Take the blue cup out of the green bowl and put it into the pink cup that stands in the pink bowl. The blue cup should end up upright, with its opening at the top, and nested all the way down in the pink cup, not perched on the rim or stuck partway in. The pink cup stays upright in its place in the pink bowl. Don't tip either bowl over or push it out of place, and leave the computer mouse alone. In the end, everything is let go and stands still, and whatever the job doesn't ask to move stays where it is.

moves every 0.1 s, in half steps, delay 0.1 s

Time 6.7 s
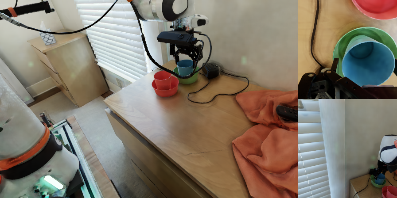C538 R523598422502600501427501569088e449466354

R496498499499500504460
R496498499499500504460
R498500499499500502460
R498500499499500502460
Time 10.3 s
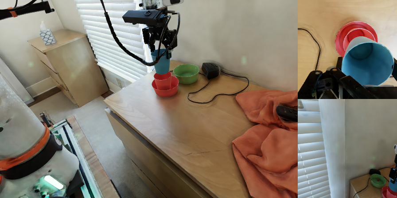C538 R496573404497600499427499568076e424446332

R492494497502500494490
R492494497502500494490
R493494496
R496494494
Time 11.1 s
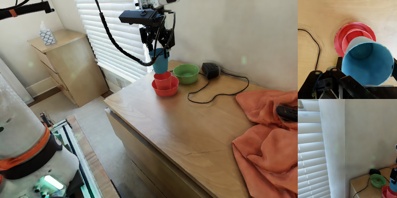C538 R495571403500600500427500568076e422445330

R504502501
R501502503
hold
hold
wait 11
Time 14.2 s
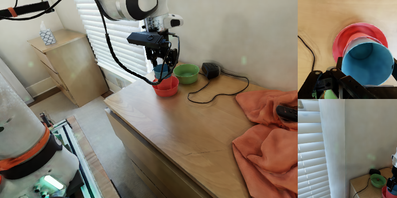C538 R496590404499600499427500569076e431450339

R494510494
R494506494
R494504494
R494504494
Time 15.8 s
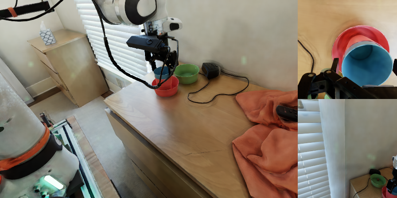C538 R496592403500600500427500569088e432450339

hold
hold
R500478500
R499454502
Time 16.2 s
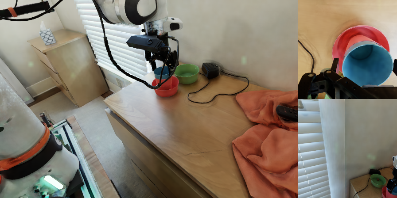C538 R496591403500600500427500569088e431450339

R498420499
R494394498
R495392496
R495402496
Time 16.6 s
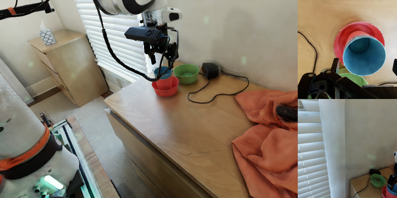C538 R496582403501600502427500569088e427448334

R495436496
R497468497
R498490499494500504500
R498500499494500504500
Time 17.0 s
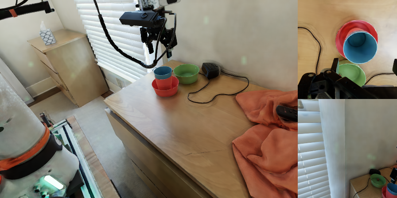C538 R496572403502600502427500569088e422445329

R500500500494500504500
R502500501495500502500
R503500503
R505500504
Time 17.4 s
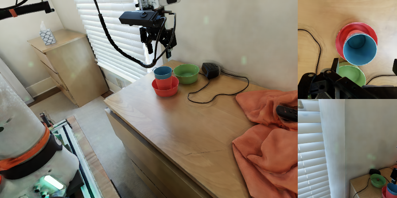C538 R495572402500600501427499569088e422445329

R505502504
R505504504
R504504501
hold
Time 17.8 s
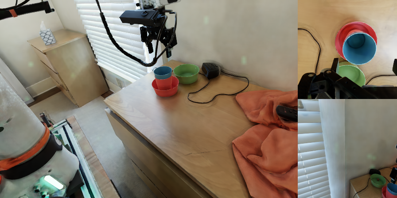C538 R495571403500600500427499568088e422445330

hold
hold
hold
hold
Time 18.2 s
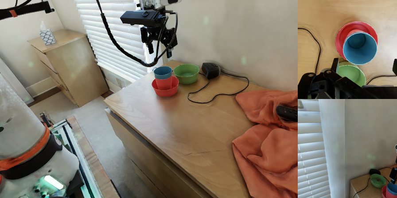C538 R496572403500600500427500568088e423446330

hold
hold
hold
hold
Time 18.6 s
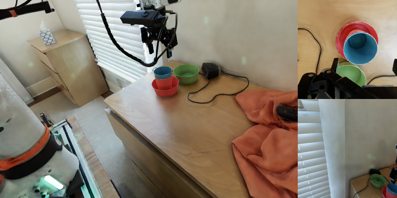C538 R496572403500600500427500568088e423446330

hold
hold
hold
hold
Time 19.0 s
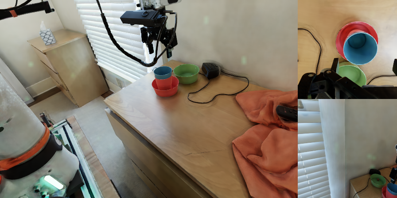C538 R496572403500600500427500569088e423446330

hold
hold
hold
hold
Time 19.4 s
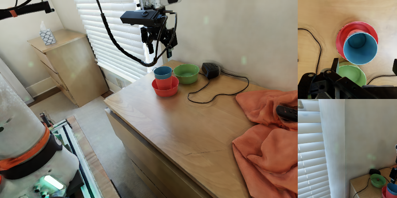C538 R496572403500600500427500569088e423446330

hold
hold
hold
hold
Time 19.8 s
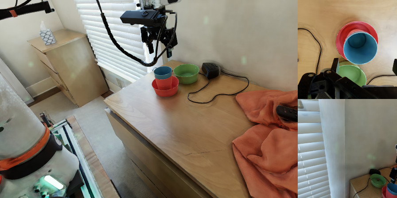C538 R496572403500600500427500569088e423446330

done
